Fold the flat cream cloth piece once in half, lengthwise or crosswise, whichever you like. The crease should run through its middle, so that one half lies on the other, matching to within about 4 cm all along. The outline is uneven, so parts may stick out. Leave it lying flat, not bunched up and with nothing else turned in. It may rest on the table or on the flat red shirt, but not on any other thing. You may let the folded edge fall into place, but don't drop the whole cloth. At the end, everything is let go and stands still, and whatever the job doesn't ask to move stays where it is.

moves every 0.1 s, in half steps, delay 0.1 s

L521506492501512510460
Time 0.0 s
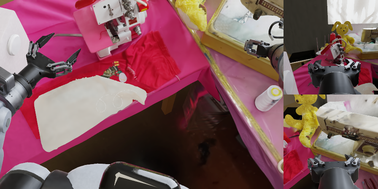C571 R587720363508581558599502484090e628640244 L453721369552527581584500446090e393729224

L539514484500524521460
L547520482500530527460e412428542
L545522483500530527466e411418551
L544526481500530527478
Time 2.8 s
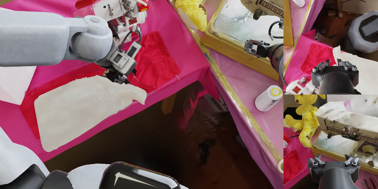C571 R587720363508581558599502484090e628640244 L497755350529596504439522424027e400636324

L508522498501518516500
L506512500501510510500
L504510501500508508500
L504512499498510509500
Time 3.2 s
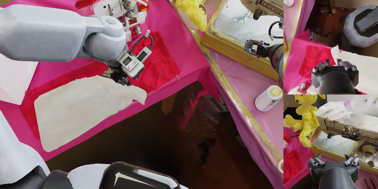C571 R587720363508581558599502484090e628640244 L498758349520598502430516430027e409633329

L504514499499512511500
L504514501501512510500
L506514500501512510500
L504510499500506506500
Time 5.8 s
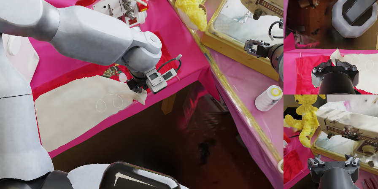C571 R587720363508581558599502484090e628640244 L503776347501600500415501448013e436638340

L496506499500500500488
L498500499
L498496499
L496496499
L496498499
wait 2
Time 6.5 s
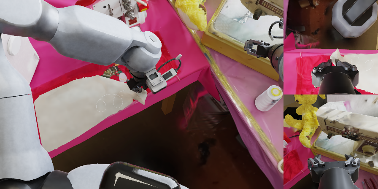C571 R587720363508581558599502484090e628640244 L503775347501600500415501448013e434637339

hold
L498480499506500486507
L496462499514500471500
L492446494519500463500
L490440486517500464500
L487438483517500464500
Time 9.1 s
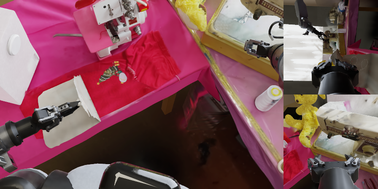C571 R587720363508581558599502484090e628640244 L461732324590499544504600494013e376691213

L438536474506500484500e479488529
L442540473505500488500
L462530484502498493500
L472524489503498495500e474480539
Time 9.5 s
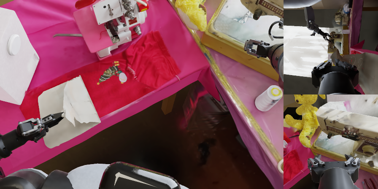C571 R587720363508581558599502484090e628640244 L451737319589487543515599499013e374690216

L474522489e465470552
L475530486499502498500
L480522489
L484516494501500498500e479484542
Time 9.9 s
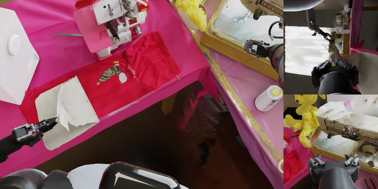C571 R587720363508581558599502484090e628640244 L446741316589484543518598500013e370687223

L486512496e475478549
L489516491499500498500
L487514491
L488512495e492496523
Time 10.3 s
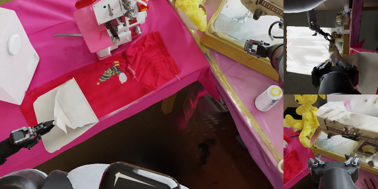C571 R587720363508581558599502484090e628640244 L444744315588482544519598501013e367685229

L489508497501500498500e489494526
L493506498
L496504499
hold
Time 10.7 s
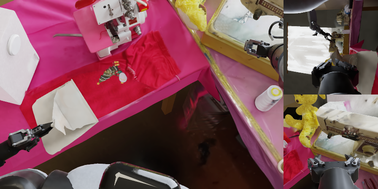C571 R587720363508581558599502484090e628640244 L442745314588481544521598501013e366685231

hold
hold
L494500500499500504514
L491500496498500509509
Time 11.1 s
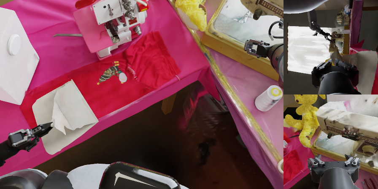C571 R587720363508581558599502484090e628640244 L442745314588481544520598501014e366684231

L473498487492500517525
L457496479489500520518
L447486474488500522540e500406492
L451480475489500520531e506412484
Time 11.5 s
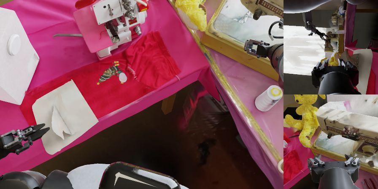C571 R587720363508581558599502484090e628640244 L436745311589494544509599496043e365674229

L463478480492500515521
L468460482491500519527
L466438483490500524522
L480452489494500514515e532444453
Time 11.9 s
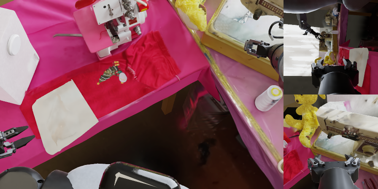C571 R587720363508581558599502484090e628640244 L428739307589509544496599489080e368660224

L495480497e514488475
L502496501
hold
hold
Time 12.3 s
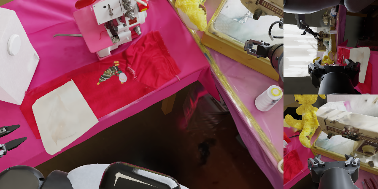C571 R587720363508581558599502484090e628640244 L426735306589513544492599487089e371653219

hold
hold
hold
hold
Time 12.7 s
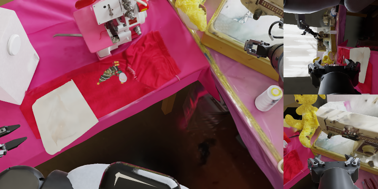C571 R587720363508581558599502484090e628640244 L426735306589513544492599487089e371653219

hold
hold
hold
hold
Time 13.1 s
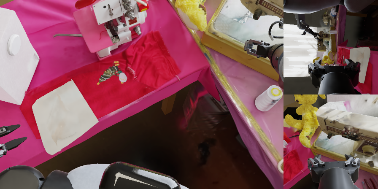C571 R587720363508581558599502484090e628640244 L426735306589513544492599487089e371653219

hold
hold
hold
hold
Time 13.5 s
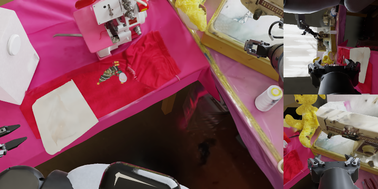C571 R587720363508581558599502484090e628640244 L426735306589513544492599487089e371653219

done
